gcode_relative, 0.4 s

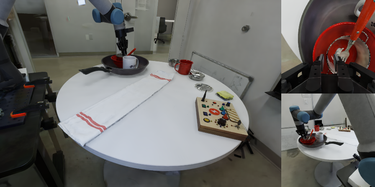R 589 329 83, 16 -13 -98, -61 -79 0, 22. Camera 368 -672 361, 29 81 -51, 95 -31 6

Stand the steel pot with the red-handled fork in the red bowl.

G91 G1 X-36.5 Y28.7 Z75.5 A-0.1 B-0.2 C0.0 S64.2
